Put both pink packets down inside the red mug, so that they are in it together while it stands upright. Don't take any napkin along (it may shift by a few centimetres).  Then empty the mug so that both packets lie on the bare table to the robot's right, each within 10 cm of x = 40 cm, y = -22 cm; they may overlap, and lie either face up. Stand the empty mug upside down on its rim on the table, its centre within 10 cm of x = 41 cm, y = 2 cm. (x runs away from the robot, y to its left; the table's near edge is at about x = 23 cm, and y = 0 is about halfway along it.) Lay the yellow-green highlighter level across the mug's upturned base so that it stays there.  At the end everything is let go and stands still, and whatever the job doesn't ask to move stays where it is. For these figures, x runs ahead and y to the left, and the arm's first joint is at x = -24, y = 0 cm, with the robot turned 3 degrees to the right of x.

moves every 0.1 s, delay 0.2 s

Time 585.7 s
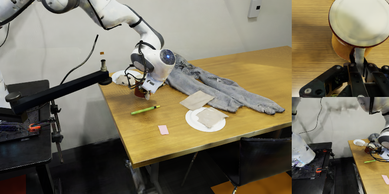C534 R499680534477581554593502536013e421551488

R500508507504499500490
R499505507504499500490
R499505507504499500490
R499505507504499500490
R499504506504500500490
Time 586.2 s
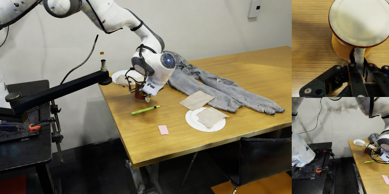C534 R499683534477581554593502537013e422554488

R499502506504500500490
R499500506504500500490
R499498506504500500490
R499498506504500499490
R499498505504500500490
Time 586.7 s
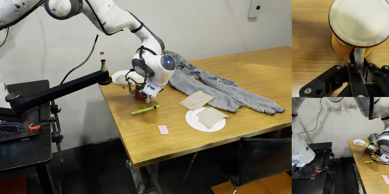C534 R499685534477581554593502537013e423555488

R499499503
hold
hold
hold
hold
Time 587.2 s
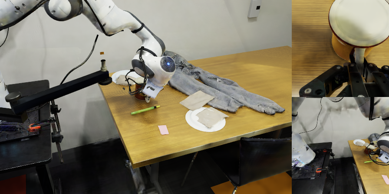C534 R500684536477579557593501537013e423556487

hold
hold
hold
R500500499499500500533
R500500499499500500533
R500500499499500500532
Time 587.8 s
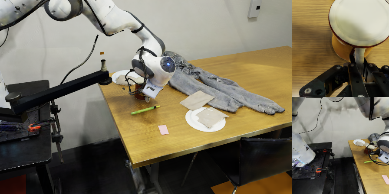C534 R499684536477579557593501537013e423556487

R499501499499500500524
R498502498499500500515
R498503498499500500507
R498503498
R498503498
